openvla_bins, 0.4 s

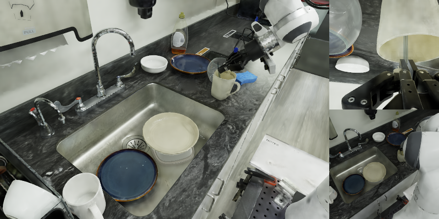R 234 -165 862, -76 44 47, -10 64 -76, 7. Camera 542, 5 -77 -64

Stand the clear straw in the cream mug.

128 128 128 129 128 128 102
